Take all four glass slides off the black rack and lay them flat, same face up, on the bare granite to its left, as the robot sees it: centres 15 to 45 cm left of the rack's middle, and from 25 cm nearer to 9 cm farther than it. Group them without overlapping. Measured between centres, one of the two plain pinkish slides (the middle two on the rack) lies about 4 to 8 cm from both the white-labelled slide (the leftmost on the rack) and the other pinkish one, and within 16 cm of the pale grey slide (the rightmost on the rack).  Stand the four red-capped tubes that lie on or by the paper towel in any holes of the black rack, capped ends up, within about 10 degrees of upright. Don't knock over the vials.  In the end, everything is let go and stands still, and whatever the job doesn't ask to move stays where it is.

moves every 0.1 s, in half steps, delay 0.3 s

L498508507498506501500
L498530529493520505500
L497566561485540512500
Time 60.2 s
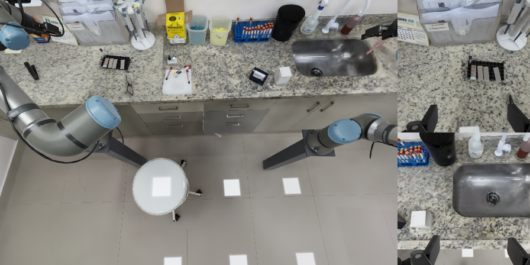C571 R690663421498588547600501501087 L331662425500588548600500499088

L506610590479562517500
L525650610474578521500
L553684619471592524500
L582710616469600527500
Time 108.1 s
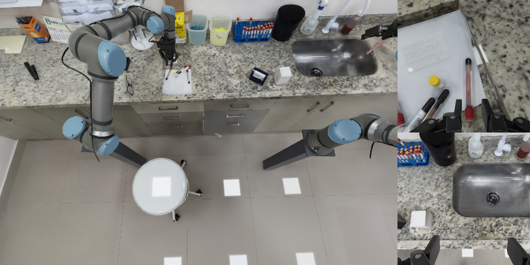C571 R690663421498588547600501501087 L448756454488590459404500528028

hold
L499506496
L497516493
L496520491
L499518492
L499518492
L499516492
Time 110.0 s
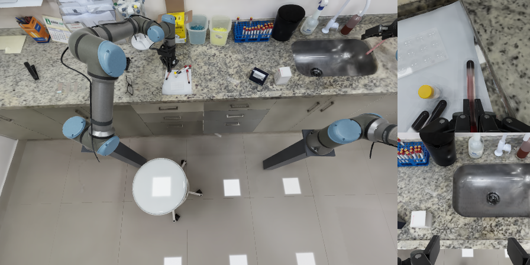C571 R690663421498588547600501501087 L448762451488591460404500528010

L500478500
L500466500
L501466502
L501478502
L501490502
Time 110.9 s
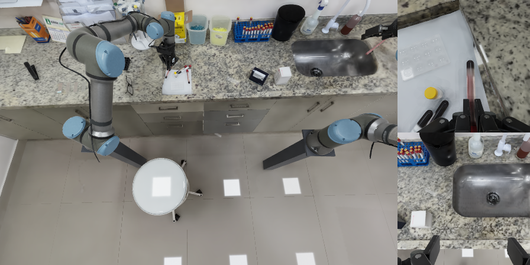C571 R690663421498588547600501501087 L448757451488591460404500529010

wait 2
L498496501500500494491
L491488504499502481491
L482474504500502461491
L472460506503504445491
L469446508511506434491
L467436508518508429491
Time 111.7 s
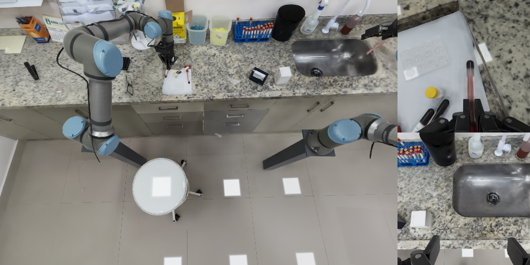C571 R690663421498588547600501501087 L447755451497591460405510530010

L467430508525508431491
L469432508528508438491
L474444504529506453491
L484462502521504471491
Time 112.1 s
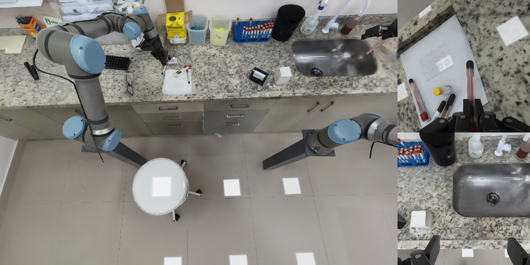C571 R690663421498588547600501501087 L441744453534588467418545536010

L491484499510502488491
L498496501
hold
hold
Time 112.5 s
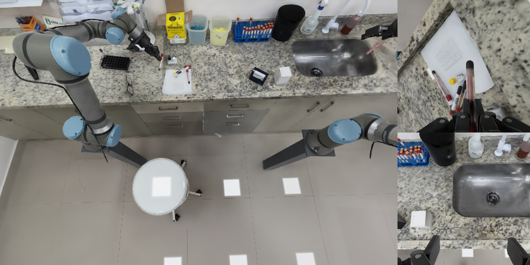C571 R690663421498588547600501501087 L437736454553582478431556546010

hold
L496502501
L489504504502502495491
L476506509505504492491
L463506514511506485491
L450506521515508484491
L439506525520508480491
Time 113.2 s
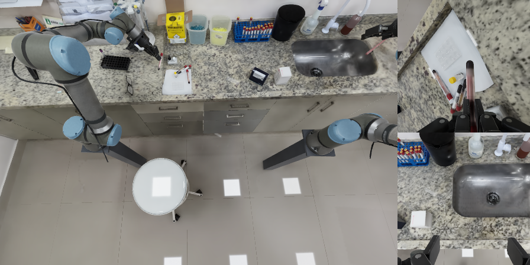C571 R690663421498588547600501501087 L436736454555581479433557548010

L431506526526510477491
L423506527531510473491
L418504527535510474491
L412504527538508475491
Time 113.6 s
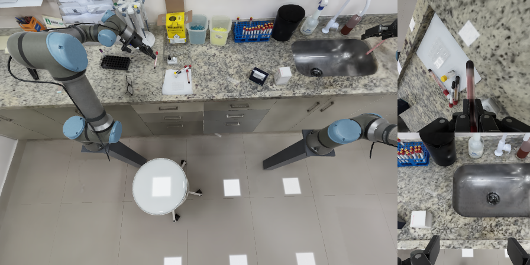C571 R690663421498588547600501501087 L426737459563576485443559557010

L409500524543506477491
L406498523545504479491
L406496518546502480491
L408496516547502484491
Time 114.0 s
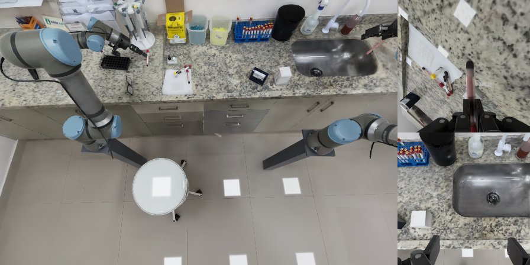C571 R690663421498588547600501501087 L410738463574567498455551573010

L411494514548500486491
L417492512548498491491
L424490507544496492491
L431492505541496495491
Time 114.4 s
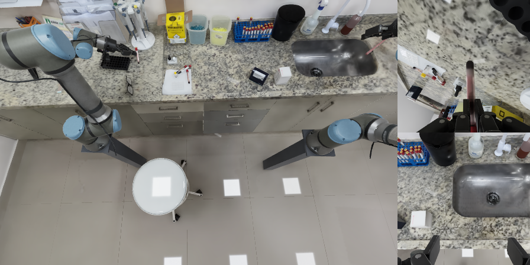C571 R690663421498588547600501501087 L394737467581557516461531587010

L439492502535496497491
L449494502530496499491
L461494500522496500491
L478496500515498499491
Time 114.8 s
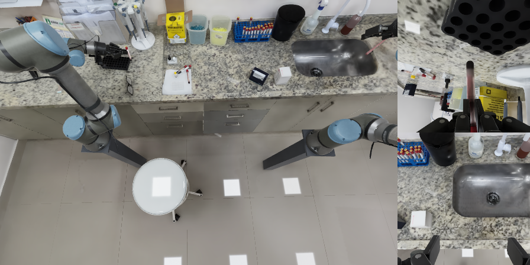C571 R690663421498588547600501501087 L381735468582547531460510591010

L491498499
hold
hold
hold
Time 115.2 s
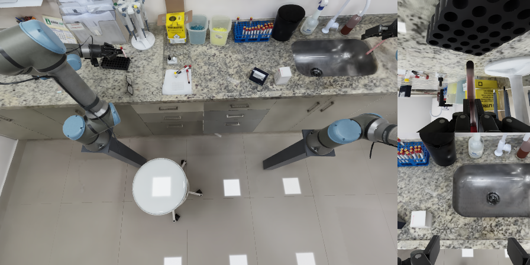C571 R690663421498588547600501501087 L376734468582544538458500591010

hold
L499510498
L499516496
L499518496
L499516498
L500514500
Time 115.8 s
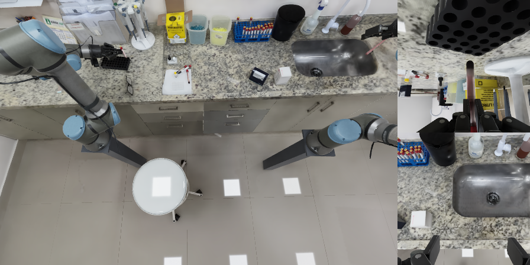C571 R690663421498588547600501501087 L376736468582543538458500591010

L500514500
L500512500
L500514500
L500516500
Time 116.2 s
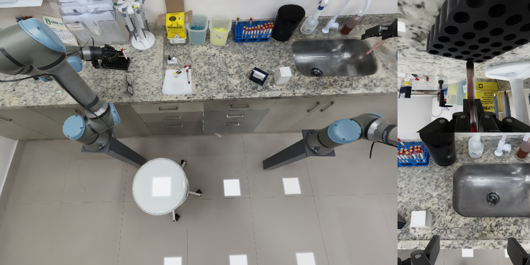C571 R690663421498588547600501501087 L375738468582543538458500591010

L500518500
L500514500
L500510500
L500506500
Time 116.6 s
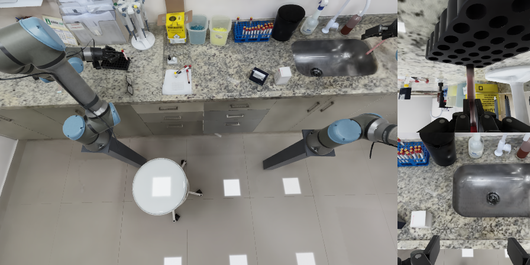C571 R690663421498588547600501501087 L375741468582543538458500591010

L500506500
L500504500500500500519
L500504500500500500519
L500502500500500500519
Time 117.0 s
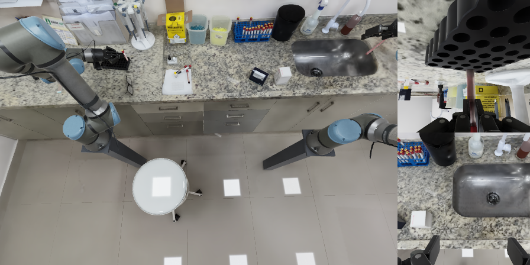C571 R690663421498588547600501501087 L375742468582543538458500591010

L500502500500500500510
L495490498
L490478495
L485468493
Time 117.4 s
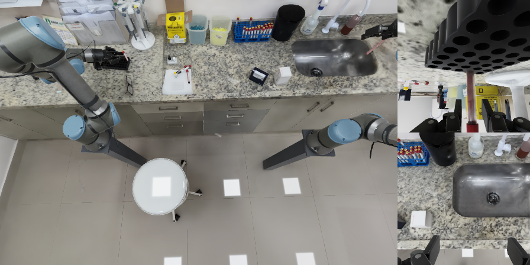C571 R690663421498588547600501501087 L375742468582543538458500591029

L485468495
L485470495
L485470495
L483468496
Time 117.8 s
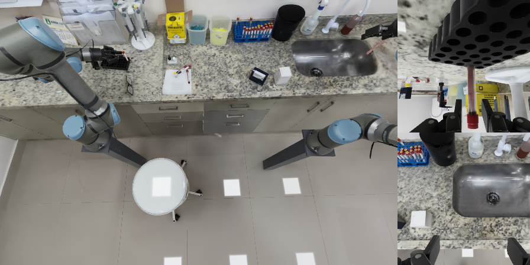C571 R690663421498588547600501501087 L374738466582543537458501591029

L483468496
L483468496
L485468495
L490478497
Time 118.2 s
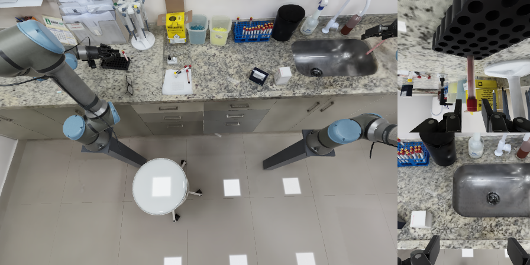C571 R690663421498588547600501501087 L371733465582543537458501591029

L496490500
hold
hold
L503498501498500501500
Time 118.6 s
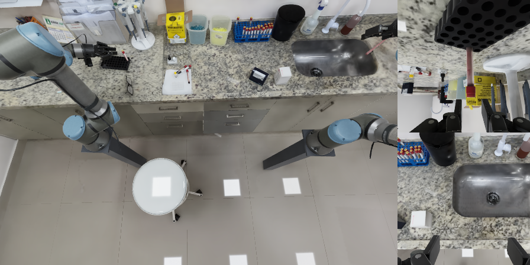C571 R690663421498588547600501501087 L369730464582543538458501591029

L513494499494502500500
L529488498485502501500
L547482495477502500500
L559478493470500501500
L569474491467500502500
L577468488465500503500
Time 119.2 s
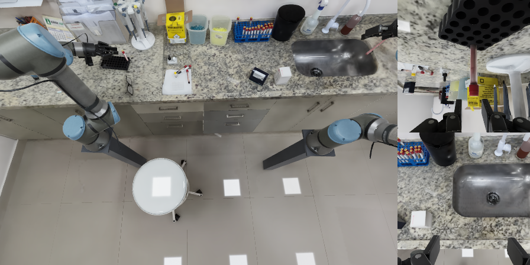C571 R690663421498588547600501501087 L373728464582546533459508591029

L582464486461498504500
L583464482462496506500
L584464479462494508500
L580462478467494508500
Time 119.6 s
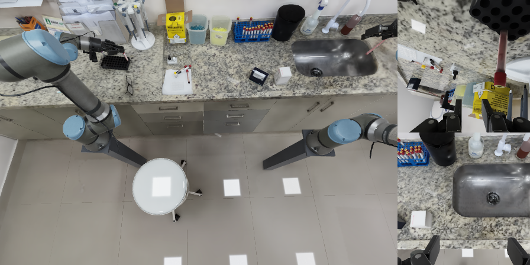C571 R690663421498588547600501501087 L387723462581553522458527587029

L575462478469492508500
L564466478472492506500
L556470479477492507500
L541476484483494506500
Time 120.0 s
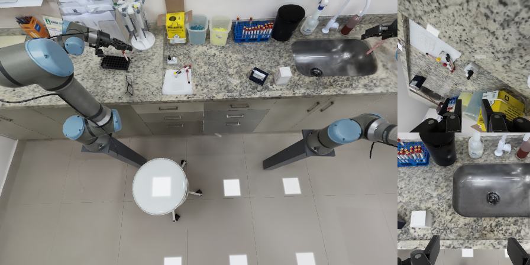C571 R690663421498588547600501501087 L401717458578561513453544577029

L526484490491496504500
L511492496
L504496499
hold
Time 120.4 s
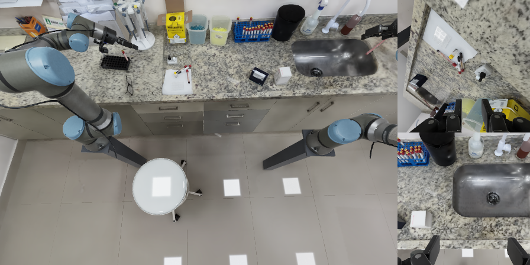C571 R690663421498588547600501501087 L409713455575565508449551569029

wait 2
L503500501498500501500
L508504503493500503500
L515508507487498505500
L527514509479498506500
L536520510471496509500
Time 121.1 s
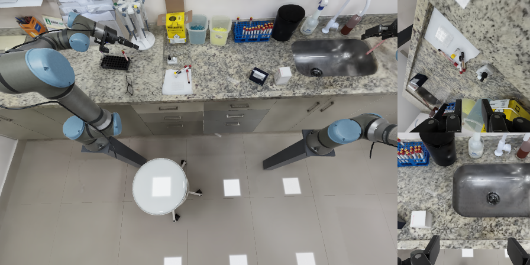C571 R690663421498588547600501501087 L410713455575566508448551568029

L545526513464494513500
L552532513461492517500
L561536513458490520500
L569542512457490523500
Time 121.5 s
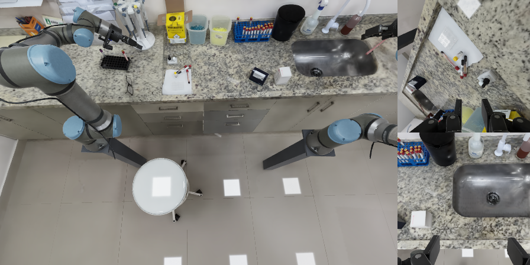C571 R690663421498588547600501501087 L416716457571570498444559558029

L576546510457488527500
L584552507456486531500
L589554503458484537500
L594558499462484540500
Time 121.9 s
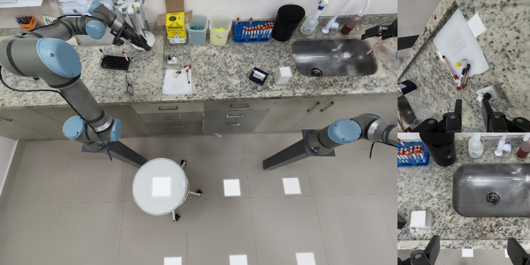C571 R690663421498588547600501501087 L428722459562577483432563538029

L595562492466482541500
L596564487469482542500
L596564483473482542500
L595562479478482543500
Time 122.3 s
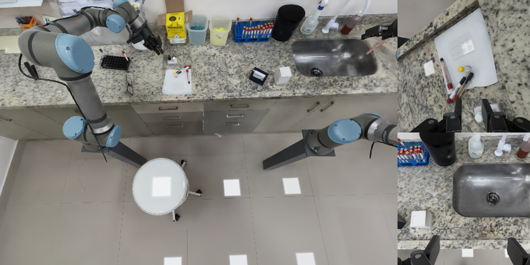C571 R690663421498588547600501501087 L444732459545584469416551516029

L591562474483482541500
L584560473487482539500
L577556471490484536500
L568552470493486533500
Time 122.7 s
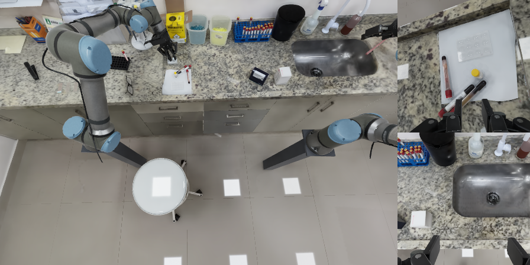C571 R690663421498588547600501501087 L461743455527588461404529499029

L558544472495488527500
L547538476498492522500
L534528483498494518500
L522518490500496511500
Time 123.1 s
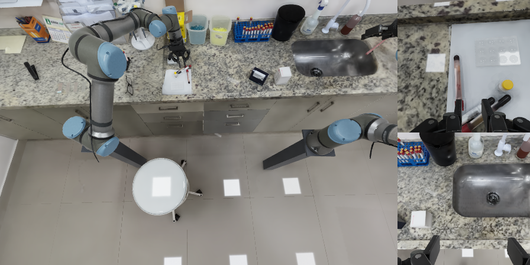C571 R690663421498588547600501501087 L474752450512590458401508489029

L509510496
L502504499
L497504499
L497504499
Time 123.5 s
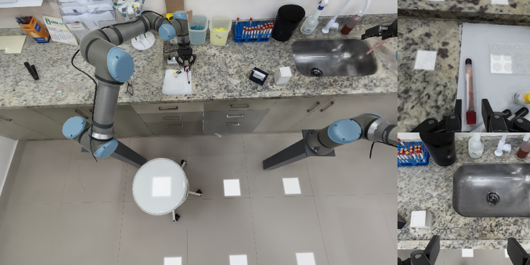C571 R690663421498588547600501501087 L479755448506591458401500486029

L497504499
hold
hold
L500512496
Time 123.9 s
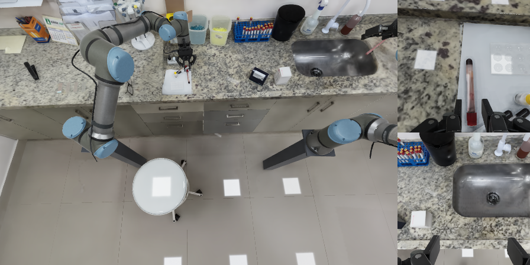C571 R690663421498588547600501501087 L479755447506591458401500486029

L501520491500498500500
L500522489
L502520489
L503518490
L503516490
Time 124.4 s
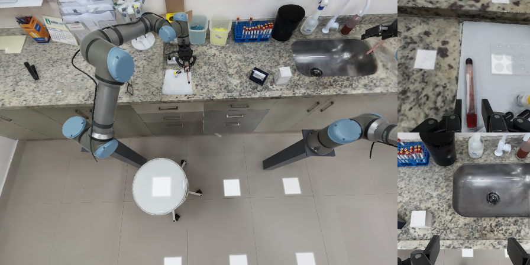C571 R690663421498588547600501501087 L479758446506591458401500485029

L501516491
L502516493
L502512495
L502508495
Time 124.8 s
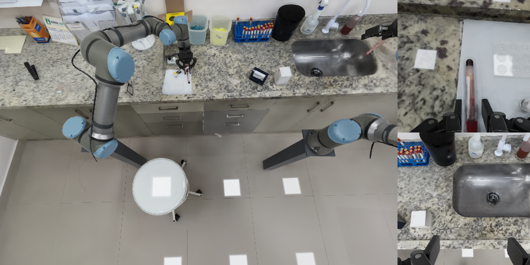C571 R690663421498588547600501501087 L479761445506591458401500485029

L502504495
L500504496500498500472
L501502497500498500472
L501502497500498500472
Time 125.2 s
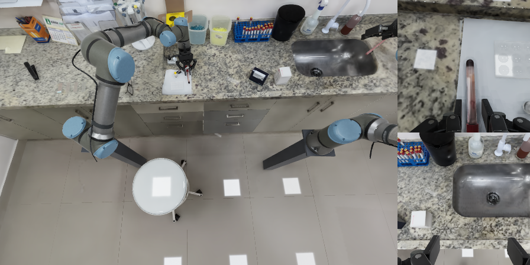C571 R690663421498588547600501501087 L479762445506591458401500485029

L503498501500500500487
L501498502500500500491
L500498500500500500491
L499490498500500500491
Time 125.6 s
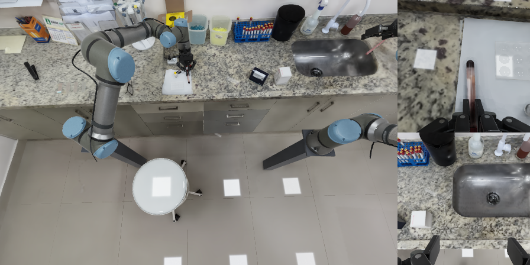C571 R690663421498588547600501501087 L479763444507591458401500484010

L500478500
L500464500
L501466502
L501478502
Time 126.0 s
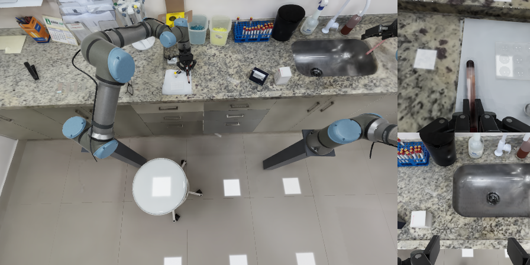C571 R690663421498588547600501501087 L479761444506591458401500484010

L501490502
L501496502
L500496500
L500496500
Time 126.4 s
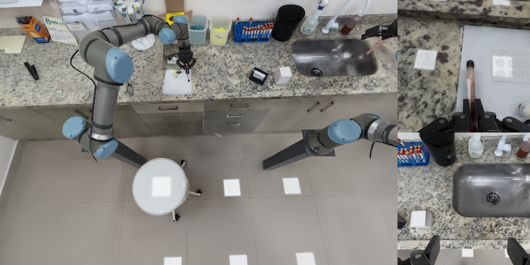C571 R690663421498588547600501501087 L479758444506591458401500484010

L501496502
hold
hold
hold
hold
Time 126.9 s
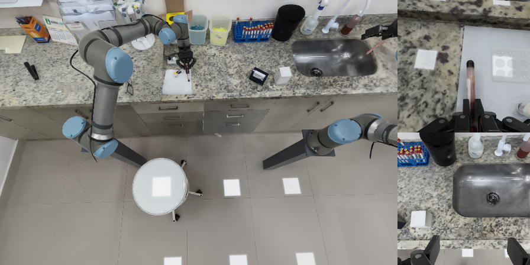C571 R690663421498588547600501501087 L479757444507591458401500484010

L494496502499500496491
L478486510501502487491
L454470520504506471491
L429454527509508456491
L410442528514510446491
L399434521523512442491
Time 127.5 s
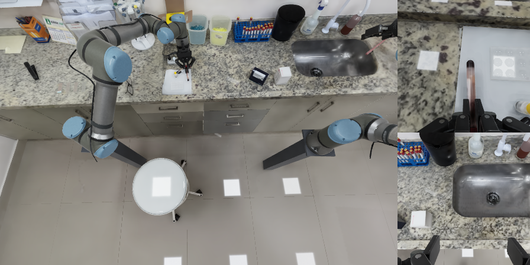C571 R690663421498588547600501501087 L476755446513590459401507486010

L395430512531512441491
L397432500536512443491
L405438491538510449491
L419446484539510457491
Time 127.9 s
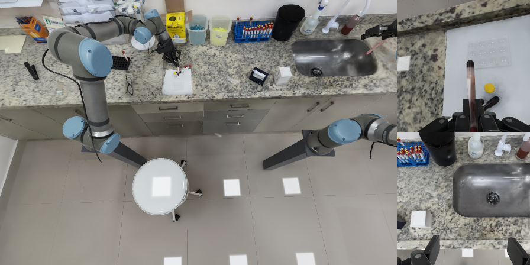C571 R690663421498588547600501501087 L459744450541585468409542496010

L438458483535506468491
L461474487522504479491
L483488494509502490491
L496496500
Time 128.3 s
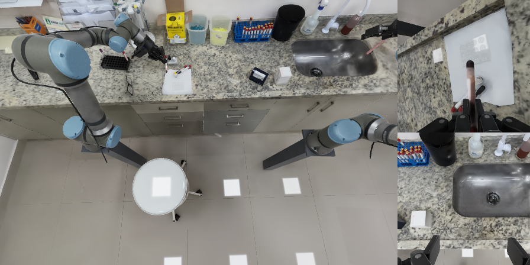C571 R690663421498588547600501501087 L444734447563576484425565514010

hold
hold
hold
hold
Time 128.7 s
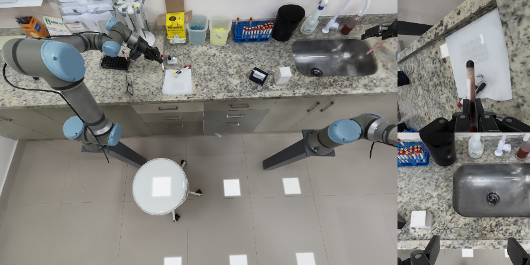C571 R690663421498588547600501501087 L442733447566574486428567517010

L496502501
L489502504504500499491
L478504508509502496491
L464506512514506492491
L452506514520508490491
L441506518523510487491
L432506519527510488491
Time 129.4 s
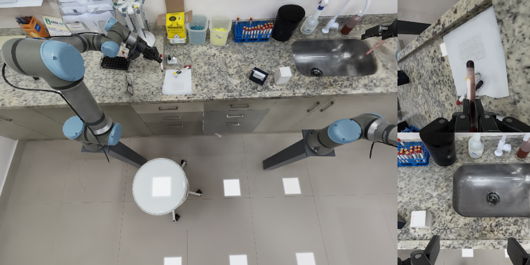C571 R690663421498588547600501501087 L438733448567573489430568521010

L426506519531510486491
L421506517536510487491
L415506517540510487491
L412506516543508488491
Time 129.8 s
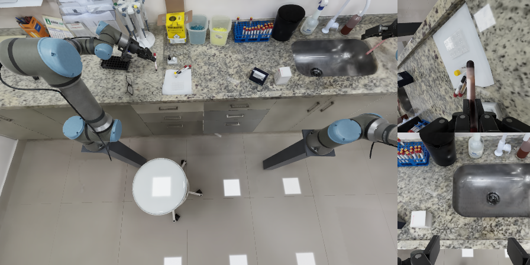C571 R690663421498588547600501501087 L427734451572569496437568536010

L411506512545508489491
L410504511548506491491
L411502508549506494491
L412500505550504496491
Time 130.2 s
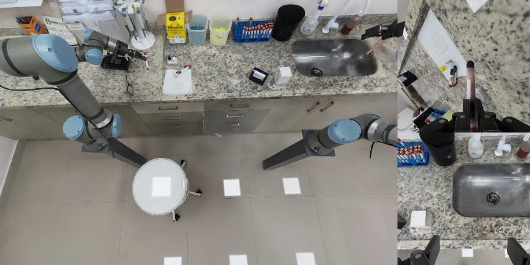C571 R690663421498588547600501501087 L411736454578562509444561556010

L417498501549504499491
L420498498549502501491
L426498498546500504491
L432498496544498505491
